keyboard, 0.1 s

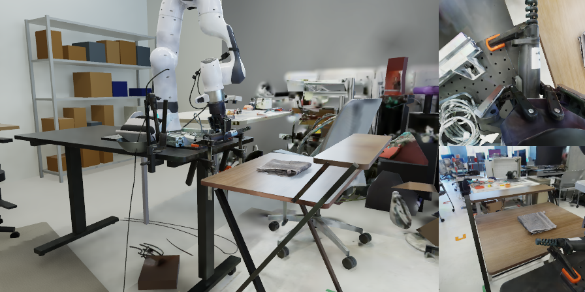R 11 213 1451, 16 98 13, 62 0 -79, 50. Camera 320, 0 17 99, 100 0 0

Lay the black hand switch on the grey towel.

> d1 r3 x41
